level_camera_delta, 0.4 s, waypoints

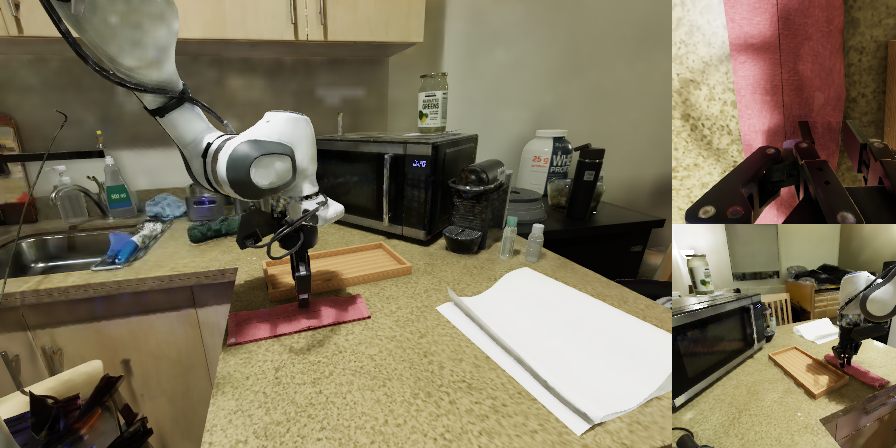R -77 343 537, 0 100 -1, -21 1 98, 30. Camera 375, -1 33 94, 100 3 0

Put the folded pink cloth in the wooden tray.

R490514498501500500501
